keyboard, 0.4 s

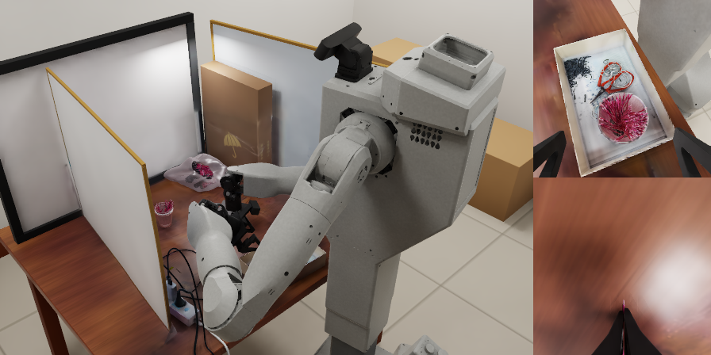R -113 1325 1618, 3 100 -1, -96 3 29, 1. L -34 1163 1364, 70 67 24, 31 1 -95, 89. Camera 1337, 0 56 83, 100 0 0

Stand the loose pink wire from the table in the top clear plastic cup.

R> d3 r26 w1 x1
